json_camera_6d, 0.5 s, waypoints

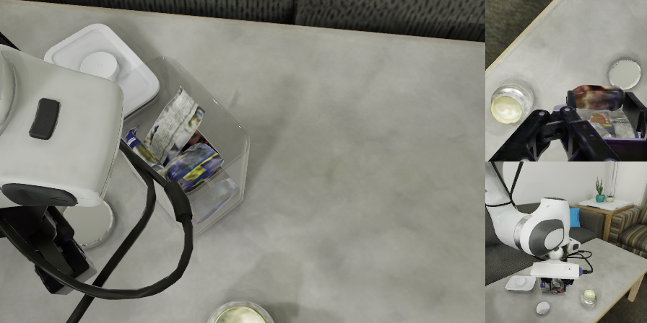R -154 66 409, -3 46 89, -64 -69 34, 53. Camera 579, -1 -45 -89
{"arm": {"position": [-0.154, 0.066, 0.409], "rotation": [-0.771, 0.557, -0.310, -0.636, -0.694, 0.337], "gripper": 0.053}}

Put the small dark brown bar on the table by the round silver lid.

{"arm": {"position": [-0.148, 0.127, 0.511], "rotation": [-0.759, 0.583, -0.289, -0.651, -0.673, 0.351], "gripper": 0.013}}
